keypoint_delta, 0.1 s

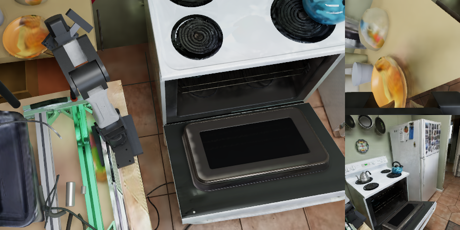R -429 1121 700, -44 63 64, 65 72 -26, 29. Camera 1173, 0 93 36, 100 0 0

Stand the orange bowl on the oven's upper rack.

R492509506499494504504501502
